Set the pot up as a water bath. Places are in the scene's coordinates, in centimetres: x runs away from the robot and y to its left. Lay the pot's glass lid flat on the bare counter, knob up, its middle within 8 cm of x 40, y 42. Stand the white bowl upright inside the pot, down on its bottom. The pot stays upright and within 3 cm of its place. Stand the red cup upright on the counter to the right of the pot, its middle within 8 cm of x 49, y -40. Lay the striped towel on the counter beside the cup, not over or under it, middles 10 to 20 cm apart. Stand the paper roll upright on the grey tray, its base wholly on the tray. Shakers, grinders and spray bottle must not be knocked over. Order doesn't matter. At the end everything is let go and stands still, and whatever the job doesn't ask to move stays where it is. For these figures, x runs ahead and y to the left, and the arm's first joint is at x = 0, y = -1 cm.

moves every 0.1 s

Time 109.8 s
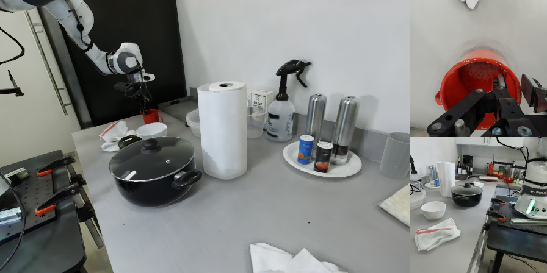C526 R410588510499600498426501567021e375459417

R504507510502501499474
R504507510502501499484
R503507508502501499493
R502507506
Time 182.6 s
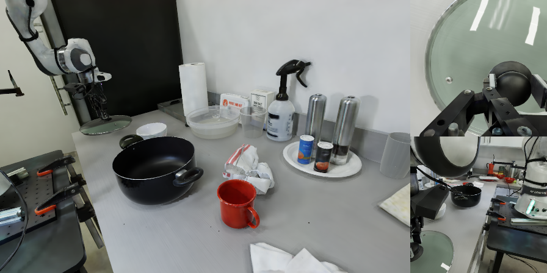C526 R365581487499600500421499561045e362435402

R494524512
R495521510
R496517509
R498510506
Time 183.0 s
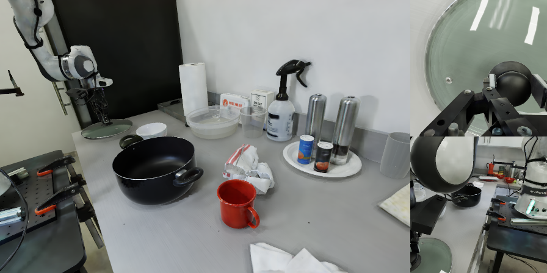C526 R364587490499600500421499561045e362440407

R499508503
R500507501
R500508500
R500510499
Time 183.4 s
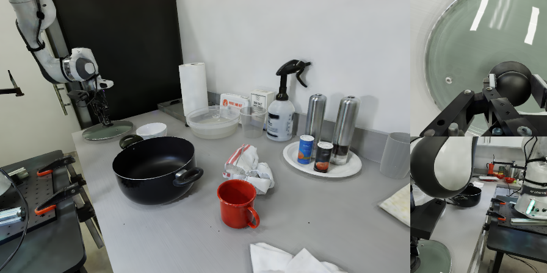C526 R364589491499600500421499561045e362442408

R500511499
R499508499500500499520
R499505500500500499520
R499502500500500499520
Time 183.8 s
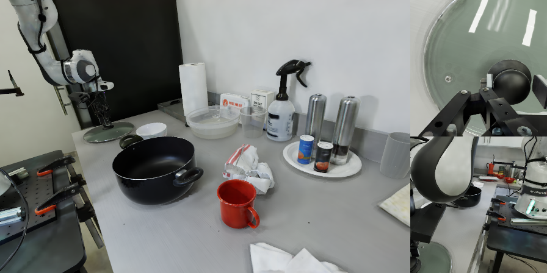C526 R364590492499600501420499561056e362443409

R500502498499500499514
R499504494498500499505
R499506492
R499506491
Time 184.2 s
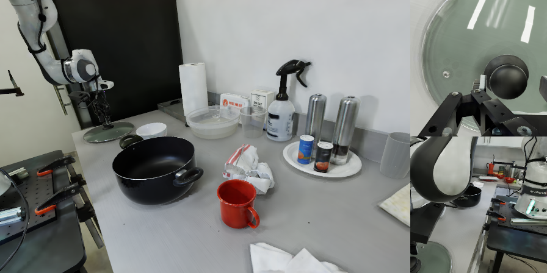C526 R364590493500600501420499561065e362443409

R499505492
R499504493
R500502495
R500500497
